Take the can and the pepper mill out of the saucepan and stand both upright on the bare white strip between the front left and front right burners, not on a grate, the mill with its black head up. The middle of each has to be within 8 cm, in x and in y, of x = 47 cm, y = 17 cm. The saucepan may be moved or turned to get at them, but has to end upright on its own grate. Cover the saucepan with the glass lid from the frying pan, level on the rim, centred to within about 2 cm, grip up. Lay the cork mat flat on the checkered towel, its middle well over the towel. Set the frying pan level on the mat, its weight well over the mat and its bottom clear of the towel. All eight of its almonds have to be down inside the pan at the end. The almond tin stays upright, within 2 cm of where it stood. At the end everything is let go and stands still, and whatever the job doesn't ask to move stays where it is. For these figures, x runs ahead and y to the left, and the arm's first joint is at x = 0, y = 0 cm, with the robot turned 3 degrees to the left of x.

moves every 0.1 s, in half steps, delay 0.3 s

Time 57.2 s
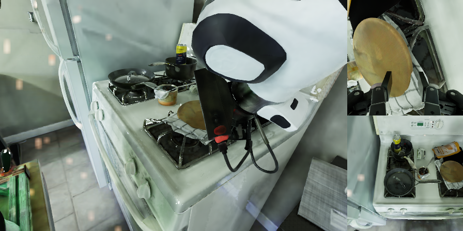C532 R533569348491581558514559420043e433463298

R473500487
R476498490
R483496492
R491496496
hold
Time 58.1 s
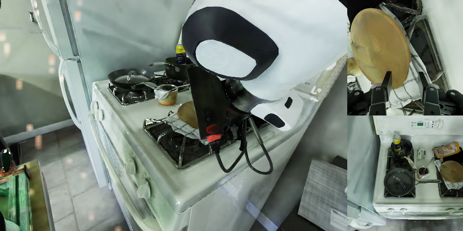C532 R530569346490582557514558419043e430461296

R504504501
R504504501
R504504501
R504502501
R504502501
R502492499
R502480499
R482460501498502501500
R464442504
R435434513498504501488
R409436516500504500488
R395444518500506500492
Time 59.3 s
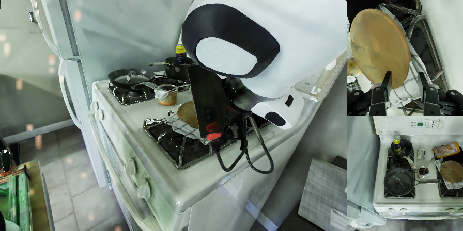C532 R530568346490583556513556419043e429460296

R387454520500506500500
R384462523499506498500
R384466525498506499500
R411474515
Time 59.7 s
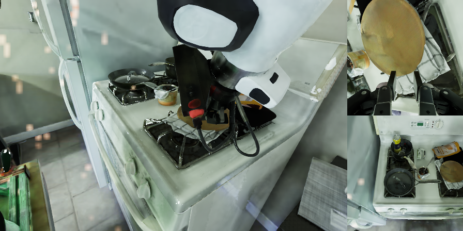C532 R521560349491583554511555417030e420457292

R415480523499506498500
R415484529499506498500
R407488539497506497500
R425488530497504497500
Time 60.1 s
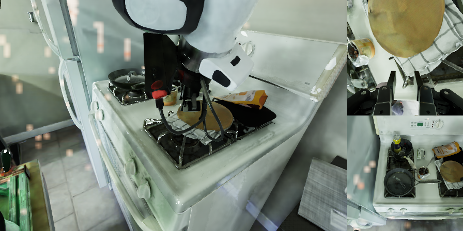C532 R508556353492584553509554416031e408455286

R425488534497506497500
R425490536498506499500
R417492545498506499500
R433492534
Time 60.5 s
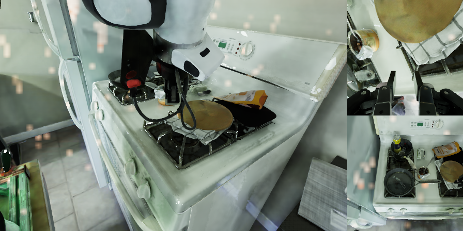C532 R498555359493585552508553415031e400455282

R430492537498506499500
R428492538498508499500
R420494546498508499500
R433494536499506498500
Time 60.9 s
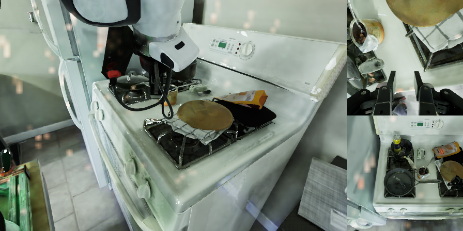C532 R489555365494586551506551414031e395455280

R432494538499506498500
R430492539499506498500
R422492548499508498500
R436492537499506498500
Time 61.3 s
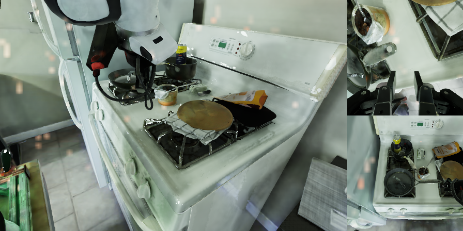C532 R479555373496587549504549413031e390455279

R436494544500506500500
R439494549500508500500
R434494561500508500500
R449496546500506500500
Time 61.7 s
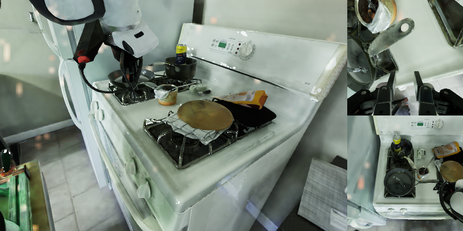C532 R470555380498588547503547412031e387456278

R455498555501506502500
R464500563501508502500
R465502575501508502500
R473502566
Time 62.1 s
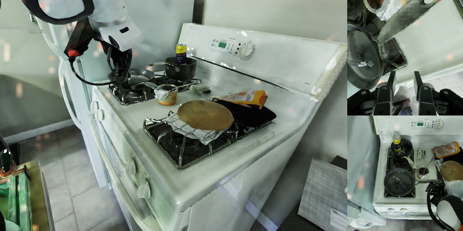C532 R461554388500589546501546411031e385456279

R479508564
R488512560499504504500
R491516557
R492516552
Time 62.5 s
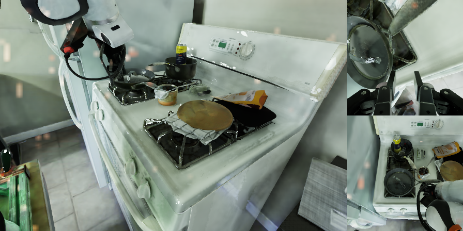C532 R457554396502589546499546411031e385456281

R494514545497502503500
R498510536
R498510530
R501512525
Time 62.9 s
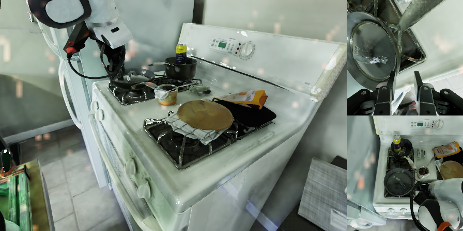C532 R454557403502589546497546411031e389455286

R502514520
R502516520
R502516520
R501510516
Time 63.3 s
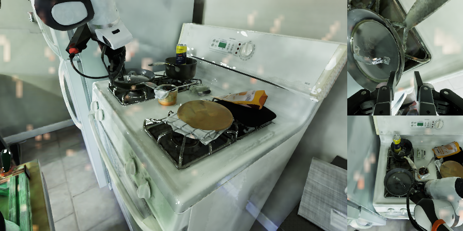C532 R454558406502589545497545411031e391455288

R502506514
R501502512
R501500510
R500500508
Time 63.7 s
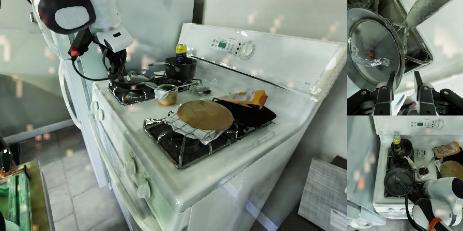C532 R454560407502589545497545411031e393455290

R500500508
R502500506
R503502503
R504502501
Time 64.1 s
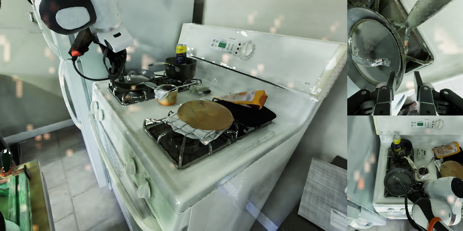C532 R454560408502589545497545411031e393455291

hold
hold
hold
hold
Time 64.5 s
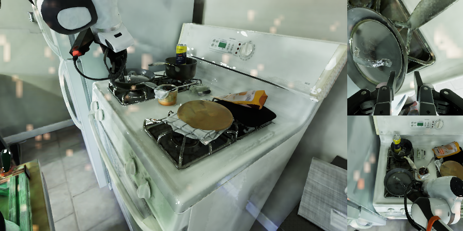C532 R454560409501589545496545411031e394455292

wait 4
R498522509
R500546521
R500544521
R505550526
R506546529
R508538527
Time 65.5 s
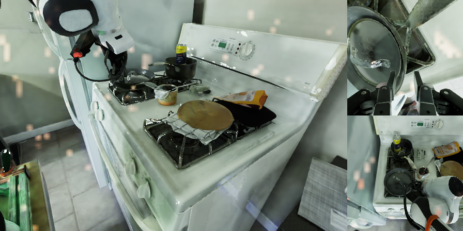C532 R453563410501590544496544410031e395455293

R507530525
R506518519
R504510515
R503504512
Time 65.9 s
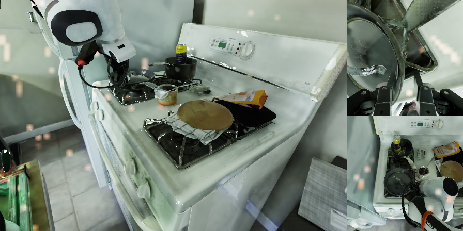C532 R454569412500590543496543410031e400455298

R503502510
R502502508503500497470
R502502508503500497470
R502502506503500497474
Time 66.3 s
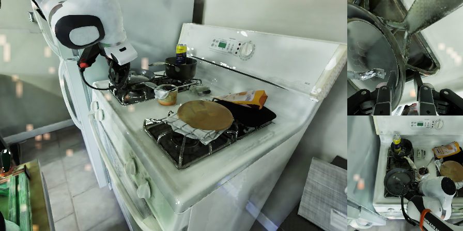C532 R454571413500590543495543410031e402455299

R499502504501500498484
R498502501502500499494
R500502500502500499495
R500502500502500499495
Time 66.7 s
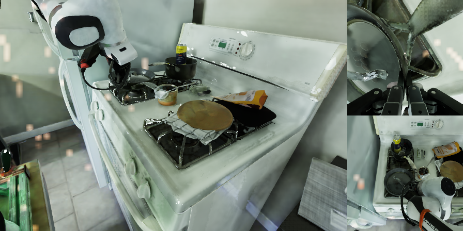C532 R454571414501590544496544410006e402455300

hold
hold
hold
hold
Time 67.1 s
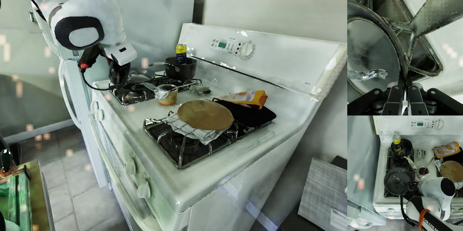C532 R454571414501589545496545411006e402455300

R499486498
R499472498
R499456498
R499442498
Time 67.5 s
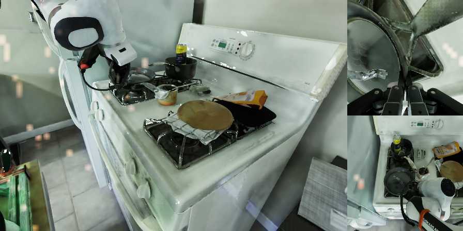C532 R454571414502589545496545411006e402455300

R499442498
R501442498
R504442499
R504442501
R504442501
R505442503
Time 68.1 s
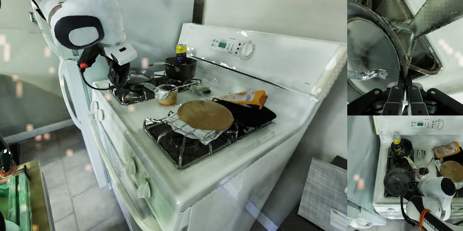C532 R453571414500590544497544410006e402455299

R507446502
R507454502
R506470500
R506488498
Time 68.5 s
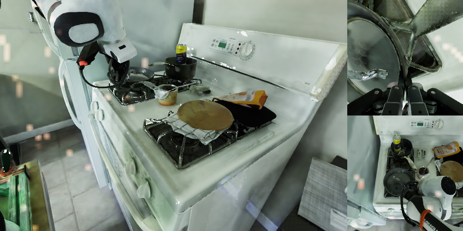C532 R453569414500590544497544410006e401455299

R504504499
R502512499
R501514502
R501512502
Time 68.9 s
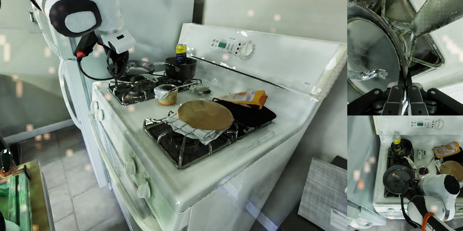C532 R454562414502589545496545411006e397455295

R499512504
R501508504
R501504504
R502500506
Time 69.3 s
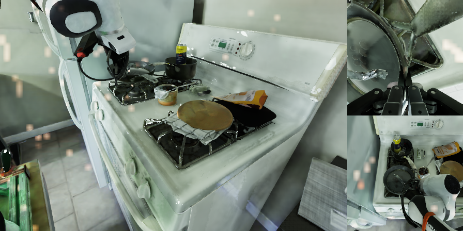C532 R454563413501589545496545411006e398455295

R502498506
R504496505
R504498505
R503498503
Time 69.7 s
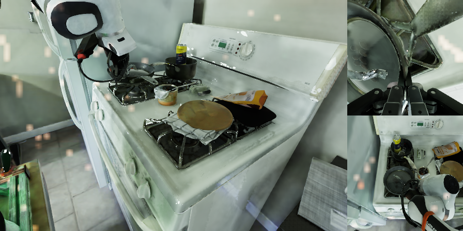C532 R454564413501590544496544410006e398455296

hold
hold
hold
R502500487
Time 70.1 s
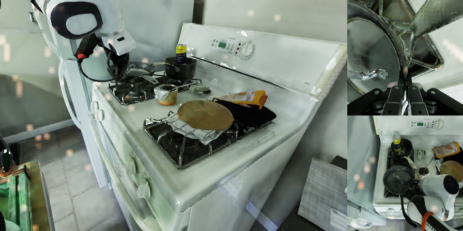C532 R454563414501589545496545411006e398455296

R507500473500498500495
R511500445500494500495
R513500417500494500495
R508496412499494502495
R504492399499494502495
R498486394501492504495
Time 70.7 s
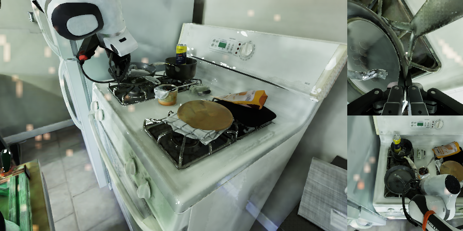C532 R456564412502589545498545411006e398455295

R495484397501492504495
R494484392501490504495
R493486390503490503495
R491486396504490505495
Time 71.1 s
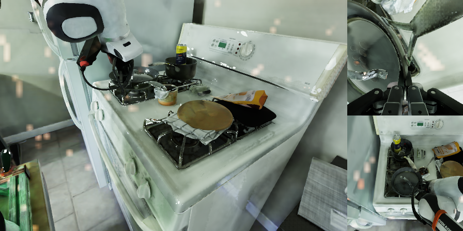C532 R461565400501590544501544410006e395455291

R493486396504490505495
R497484395504490505495
R497482403504490505495
R508478404504490505495
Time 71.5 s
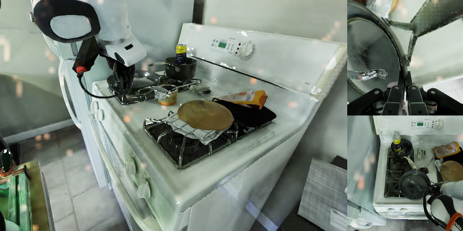C532 R464565387500590543505543410006e390455284

R517474408504490505495
R524470410504488505495
R531468414504488505495
R537466420504488505495
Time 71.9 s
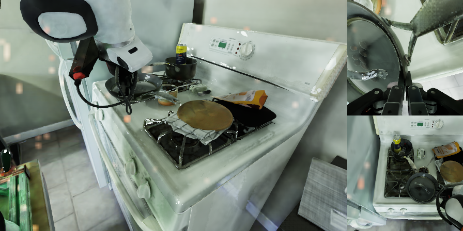C532 R468564374498590543508543410006e386456279

R544464429504488507495
R528468452504490507495
R537474464502490508495
R549480473502490508495
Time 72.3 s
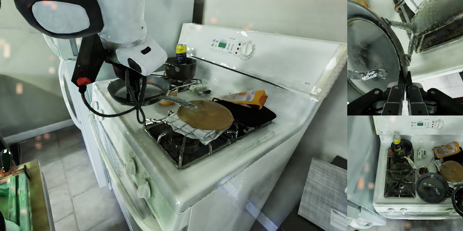C532 R476561361497590543512543411006e385456276

R559486474503488510495
R575492478503490510495
R583498484501490512495
R585502490501492512495
